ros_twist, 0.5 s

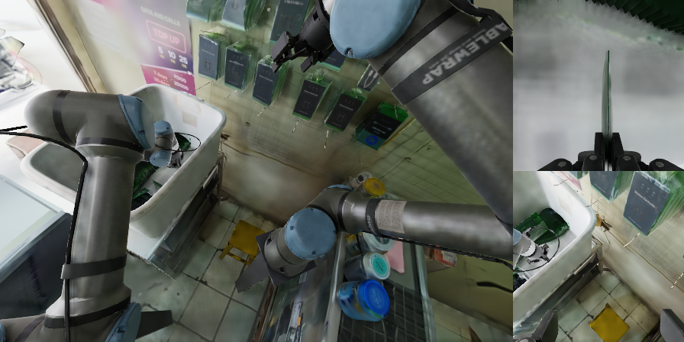R 370 -353 435, 48 3 -88, 2 -100 -2, 88. L 654 -30 -257, 9 -9 -99, 68 -72 13, 9. Camera -59 -40 663, 49 -36 -80, -37 -91 19

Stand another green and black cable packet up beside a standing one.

right_twist: {linear: {x: 0.000, y: 0.000, z: 0.000}, angular: {x: 0.00, y: 0.00, z: 0.00}}
right_gripper: {position: 0.088}
left_twist: {linear: {x: -0.041, y: 0.041, z: -0.006}, angular: {x: 0.06, y: 0.05, z: 0.00}}
left_gripper: {position: 0.000}
